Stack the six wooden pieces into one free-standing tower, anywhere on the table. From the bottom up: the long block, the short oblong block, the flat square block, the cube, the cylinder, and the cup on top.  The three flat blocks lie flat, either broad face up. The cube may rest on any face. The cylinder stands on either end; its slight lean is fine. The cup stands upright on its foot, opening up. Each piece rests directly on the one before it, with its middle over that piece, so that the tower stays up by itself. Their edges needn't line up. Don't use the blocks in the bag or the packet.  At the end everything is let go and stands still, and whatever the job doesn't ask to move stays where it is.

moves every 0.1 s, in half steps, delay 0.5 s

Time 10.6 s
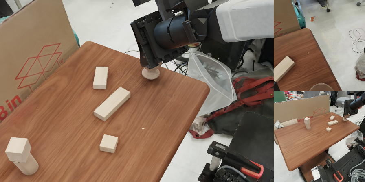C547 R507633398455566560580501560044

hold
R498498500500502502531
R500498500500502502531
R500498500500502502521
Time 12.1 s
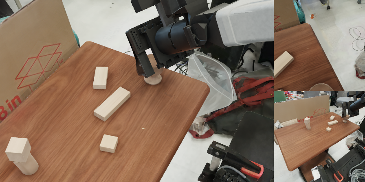C547 R508634397455567560580500560075

R428510446505524507500
R450510465505522505500
R467536475502524502495
R476556481500524498495
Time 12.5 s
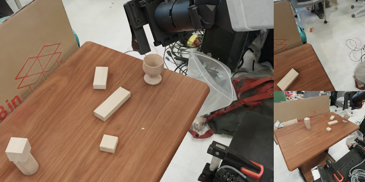C547 R504619398453557568582500557075

R478564481500522498500
R475554476500516498500
R477538479502512498500
R482524483502510500500
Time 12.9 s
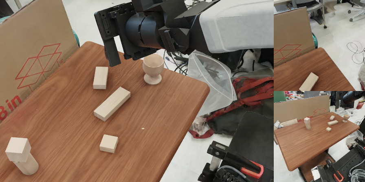C547 R492618390456552573586502551072

R485522488502510500500
R487524488500508498500
R487526488500506498500
R483522488
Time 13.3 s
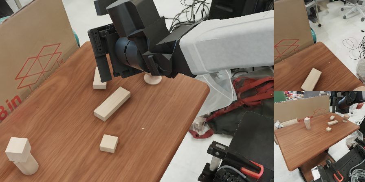C547 R488627387463552577590501543068

R481518487502504500500
R481516487
R483512488
R485510490
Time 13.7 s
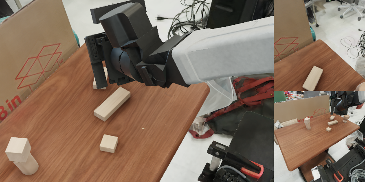C547 R488630386466552578592500540068

R487506490
R489506492
R487504492
R487504492
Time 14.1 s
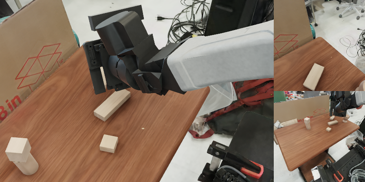C547 R487632386467552579592500538068

R489502492
R490498497
R494492503
R497490506
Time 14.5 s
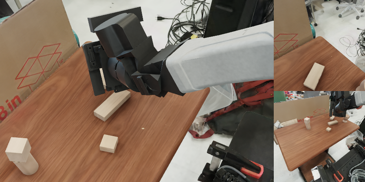C547 R487633385468552579593500538068

R497492506
R497490506
R497492504
R497494504
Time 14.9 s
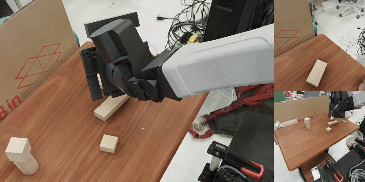C547 R485635384468552579592499538068

hold
hold
hold
R502504498
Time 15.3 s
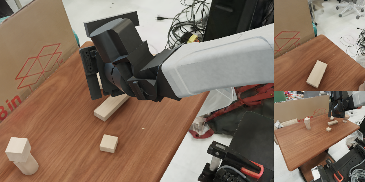C547 R485634384468552579593500538068

hold
R502504500
R502504498
hold
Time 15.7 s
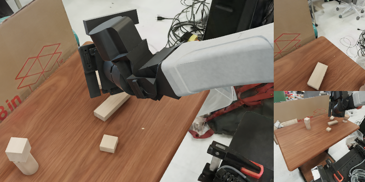C547 R485633384467551580593500538068

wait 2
R499504508
R494504517500502500500
R483506540502502502500
R475506555
R482502548504500503500
R488506545
R491510539
R487512537
R493510525
R495510520
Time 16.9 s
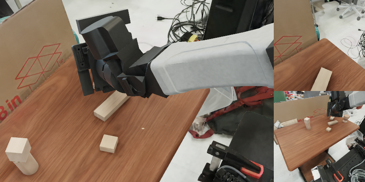C547 R480635389467550580593500537068

R496510518
R494510517
R498508514
R503510508499496496500
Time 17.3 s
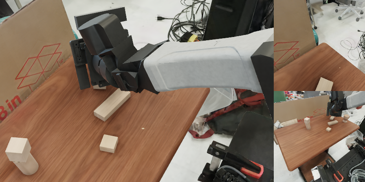C547 R478638394468549581593501536068

R505510505497496496500
R503506506
R503504506
R503506506
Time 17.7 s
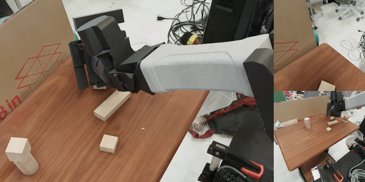C547 R477640396468549581593501536068

R503504506
R503504506
R503504506
R503504506
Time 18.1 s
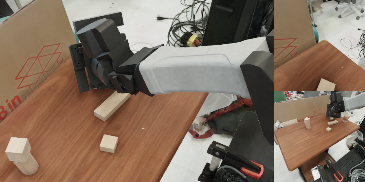C547 R478642396469550581593501536068

R503502506
R503502506
R501500504
hold
R496498499
R496498499
R498496500
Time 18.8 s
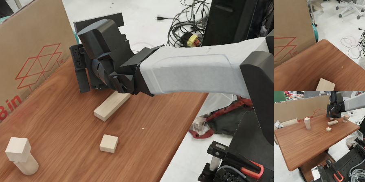C547 R478643397469551580593500536068

R498496500
R498496500
R498496500
R498496500
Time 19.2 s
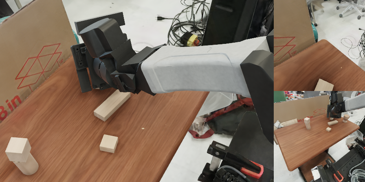C547 R478643397468551580593500537068

R498496500
R498496500500500500494
R498496500500500500494
R498498500500500500488
R500502498500500498488
R502504498498500498488
R502504498498500498488
R502504498500500498494
R502504498500500500488
R502506498500500500488
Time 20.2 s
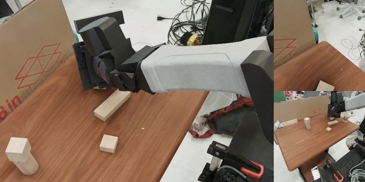C547 R478642397468551580593500537051

R504506499500500498488
R504508499498500498488
R504508499498500498494
R502506498498500500488
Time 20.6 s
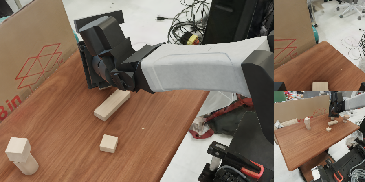C547 R478642397468551580593500537034

R503506496498500500494
R503506496498500500494
R496462501503500504494
R491416507509500511504
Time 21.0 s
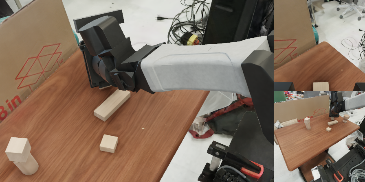C547 R478642397468550580593500538025

R489380509512500514500
R487346510516500518500
R487350510516500518500
R495366495514498516500
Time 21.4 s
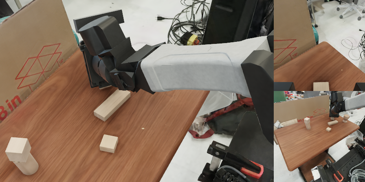C547 R478642397468550580593500538025

R505400476511494510500
R516436452503492504500
R521454432500488500500
R513454429502488502500
R504448426503486504500
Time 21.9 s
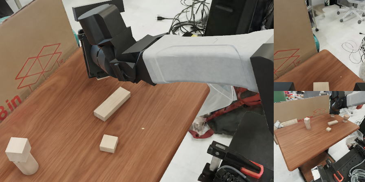C547 R477633398466547581593502538025

R499442431503486504500
R499440443503488504500
R498440457505490507500
R496442467507492509500
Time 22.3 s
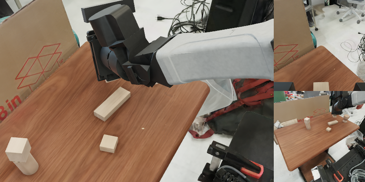C547 R483633392466549580592501539025

R493452477505494509500
R490458485505496507500
R487458488505496507500
R485460492505496507500
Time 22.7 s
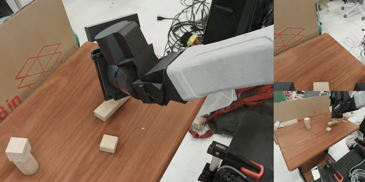C547 R486635381463552577590499544025

R487466492503496506500
R487470492503496504500
R489476492
R487476492
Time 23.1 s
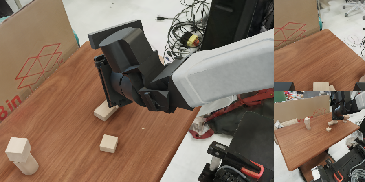C547 R487636378462553576589499545025

R489476490
R489476490
R489476490
R489474490
R489474490
R489474492
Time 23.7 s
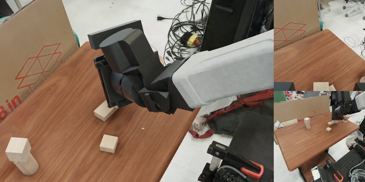C547 R487636378462552576589499545025

R490472497
R494472501
R496472503
R497478504
R500490502
hold
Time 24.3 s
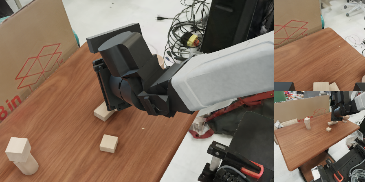C547 R486637377461553576588499547025

R502504500
R502504500
R502506500
R502504500
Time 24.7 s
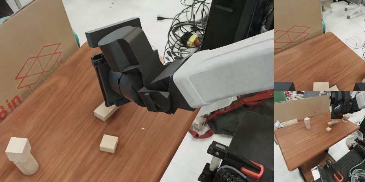C547 R485633377460551576588500547025

R502504500
R502504500
R502504500
R502504500
R502504500
R500508502
R499512504
R497518504
R497524504
R499526504
R502534502
R502544500
R504548499497502496500
R506554499495502493500
R508556497495502493500
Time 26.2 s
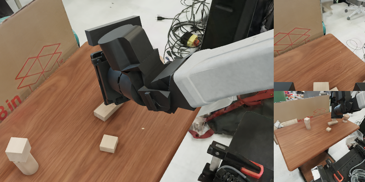C547 R485632377459549577588501547025

R508556497495502493500
R508554497495502493500
R508554497495502493500
R508554497495502493500
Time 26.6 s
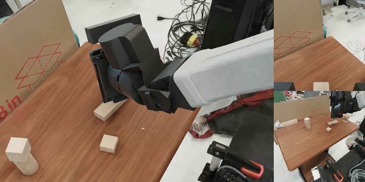C547 R484631378458548577588502547025

R508548497495502493500
R506528499
R502504500
hold
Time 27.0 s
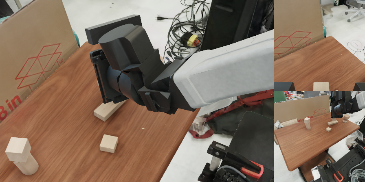C547 R484632378458547577588502547025

hold
R500498502500502500533
R500498502500500500533
R500498502500500500523
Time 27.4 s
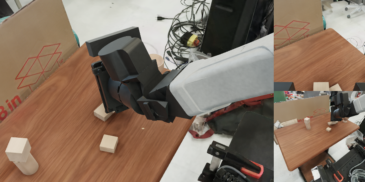C547 R485638377460551576588500547025

hold
hold
hold
hold
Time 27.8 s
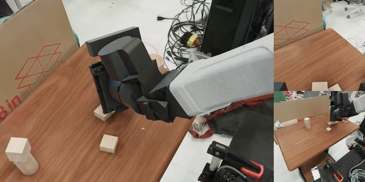C547 R485638377460551576588500547045

hold
R493452505505500507500
R489406511510500513500
R492380503514496516500
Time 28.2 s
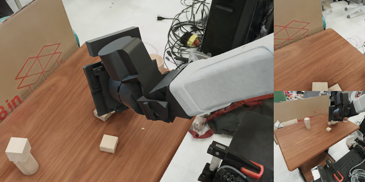C547 R485638377460551576588500547058

R493352495515494520500
R499364476513478512500
R505398460506464503500
R507444444499454492500
R509474435494448485500
R509484435492446483500
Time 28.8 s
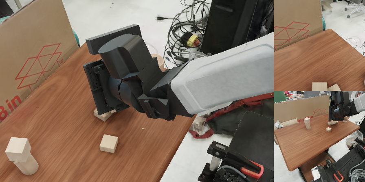C547 R485635377459550577588500547058

R506478438494444485500
R504470442495444489500
R503470444495446491500
R504474442495446491500
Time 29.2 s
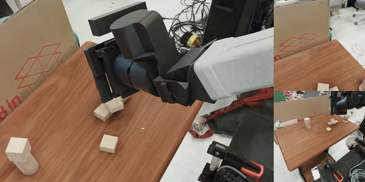C547 R486623371450549571581500558058

R506478442495444491500
R505480444495446493500
R504476452498450498500
R501470464500458502500
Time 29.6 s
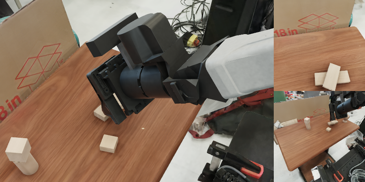C547 R489628361441562552564497576058

R500470472502466502500
R501472478501474504500
R498472486503478504500
R500474488501482504500
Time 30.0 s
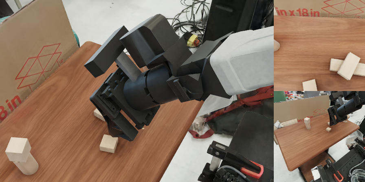C547 R491632352438572532544498590058

R501476490501484504500
R499478496503488506500
R498482498501492504500
R500484500501494504500
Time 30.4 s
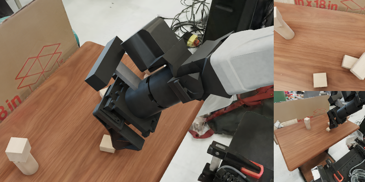C547 R491633347436574520530500595058

R500484502501496504500
R498482502503496504500
R500482502503496504500
R500482502501496504500
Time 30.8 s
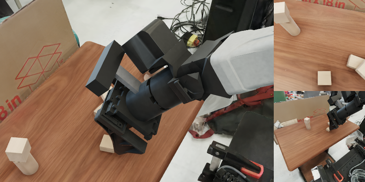C547 R492634345436575516525501597058

R500482502501496504500
R500484502501496504500
R500484502
R500484502
R498486502
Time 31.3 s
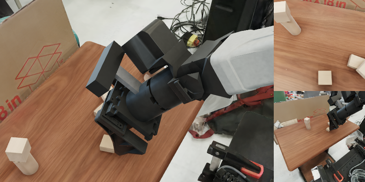C547 R492634345436575515524501597058

R498486502
R500490502
R500492500
hold
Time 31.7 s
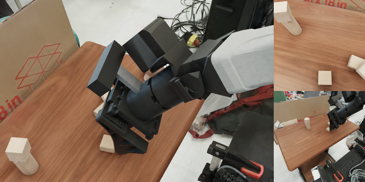C547 R492634345435575514523501597058

hold
hold
hold
R491506505502502502500
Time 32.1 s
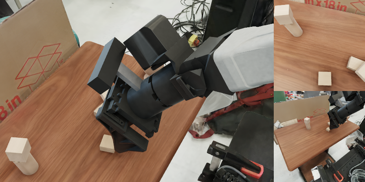C547 R492632345434574514522501598058

R480508512
R467520518
R459530521502504502500
R454538524
R467544518
R474548513
R476544511
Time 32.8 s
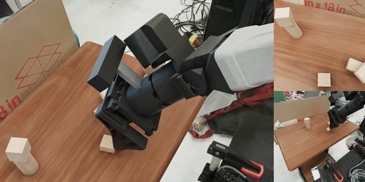C547 R491631346434573515522500598058

R476542511
R477540509
R481542506497504496500
R485542504497504496500
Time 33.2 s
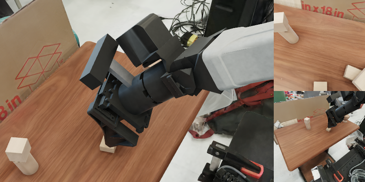C547 R487633349432572516522499598058

R488540502497504496500
R488540500497504496500
R488538500497504496500
R488534500499504496500
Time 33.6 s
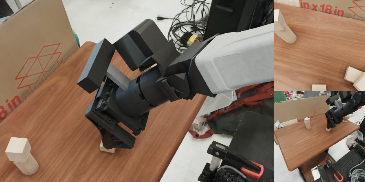C547 R486636350432572516522500598058

R488530502
R488530502
R486530502
R486530502
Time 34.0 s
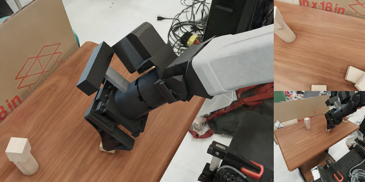C547 R486638350433573515522500597058

R490526499
R492514497
R492502499
R494496503
R498496502
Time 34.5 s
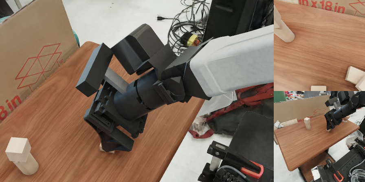C547 R486640350434573515523500597058

hold
hold
hold
R502502498498500500494
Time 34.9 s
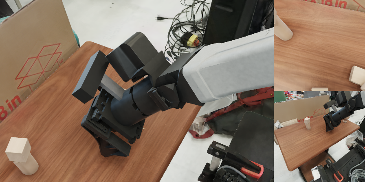C547 R485642350435574516524500597058

R502502498498500500494
R502502500500500500488
R502502500500500500488
R502502500500500500488
R502502500500500498488
R502502500500500500488
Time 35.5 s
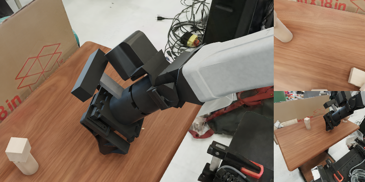C547 R484642350434574516524500597051

R502502500500500500488
R502502500500500500494
R502502498498500498488
R502502498498500498494
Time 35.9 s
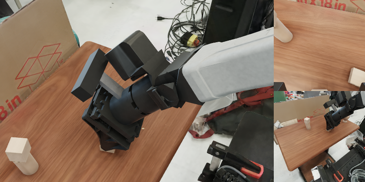C547 R484642350434574516524500597032

R502502500500500500494
R493458505505500507494
R487416510510500513504
R486394512512500518500
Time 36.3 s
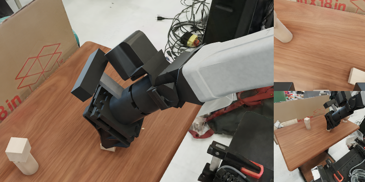C547 R484642350434574516524500597025

R484372514513502520500
R492376529512504518500
R502392543508508513500
R512426564503510506500
R523446584502514502500
